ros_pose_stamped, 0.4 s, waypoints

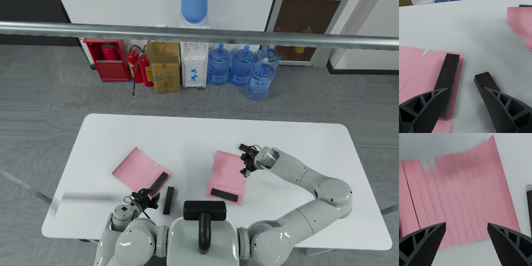R 429 -241 119, 25 30 -92, 88 -46 9, 51. L 283 240 100, 68 -37 -63, -45 -89 4, 52. Camera -117 31 1277, 55 -1 -83, 2 -100 3
right_pose: {position: {x: 0.4287, y: -0.2415, z: 0.1190}, orientation: {x: -0.834, y: -0.514, z: -0.190, w: 0.062}}
right_gripper: {position: 0.0512}
left_pose: {position: {x: 0.2827, y: 0.2398, z: 0.0996}, orientation: {x: 0.880, y: -0.201, z: 0.414, w: 0.118}}
left_gripper: {position: 0.0516}

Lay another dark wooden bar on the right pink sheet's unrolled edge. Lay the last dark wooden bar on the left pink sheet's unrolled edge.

right_pose: {position: {x: 0.5208, y: -0.3212, z: 0.1108}, orientation: {x: -0.857, y: -0.460, z: -0.227, w: 0.047}}
right_gripper: {position: 0.0522}
left_pose: {position: {x: 0.2368, y: 0.2028, z: 0.0785}, orientation: {x: 0.887, y: -0.170, z: 0.412, w: 0.118}}
left_gripper: {position: 0.0524}
